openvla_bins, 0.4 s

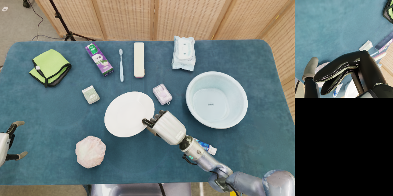R -5 97 664, -81 14 57, -51 -67 -55, 5, tips -13 101 105, -32 112 137, -31 82 86, -44 80 72, -56 85 58. L -446 143 656, 44 -12 89, 0 -99 -13, 100, tips 26 62 138, 36 149 138, 39 76 92, 48 77 72, 67 76 67. Camera 806, 1 -37 -93

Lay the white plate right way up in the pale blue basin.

172 121 126 129 137 151 0 128 128 128 128 128 128 128 128 128 128 128 128 128 128 128 128 128 128 128 128 128 255 128 128 128 128 128 128 128 128 128 128 128 128 128 128 128
